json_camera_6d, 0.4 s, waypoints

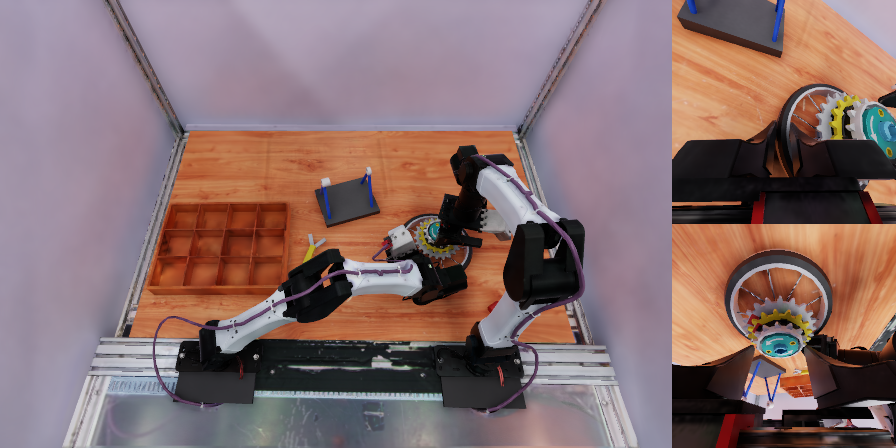R 271 16 958, 4 54 84, -27 81 -51, 81. L 176 76 1010, -19 -57 80, 89 -45 -11, 23. Camera 936, -2 -51 -86
{"right": {"position": [0.271, 0.016, 0.958], "rotation": [0.962, 0.207, -0.179, -0.271, 0.814, -0.514], "gripper": 0.081}, "left": {"position": [0.176, 0.076, 1.010], "rotation": [-0.423, -0.688, -0.590, 0.886, -0.449, -0.111], "gripper": 0.023}}

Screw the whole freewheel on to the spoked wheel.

{"right": {"position": [0.270, 0.014, 0.956], "rotation": [0.994, 0.082, -0.071, -0.107, 0.838, -0.535], "gripper": 0.083}, "left": {"position": [0.176, 0.076, 1.010], "rotation": [-0.427, -0.685, -0.590, 0.885, -0.451, -0.117], "gripper": 0.017}}
